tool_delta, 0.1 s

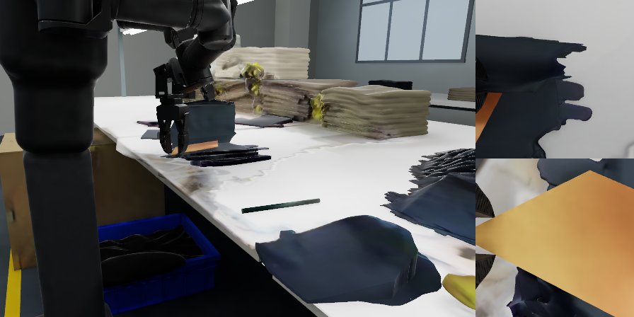R -192 251 1118, 3 100 -3, 93 -4 -36, 35. L -101 103 1339, 30 94 17, 49 0 -87, 9. Camera 300, 0 24 97, 100 -1 0

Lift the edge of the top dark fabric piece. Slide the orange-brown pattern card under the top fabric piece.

R499499507498498500465 L500500500500500500491
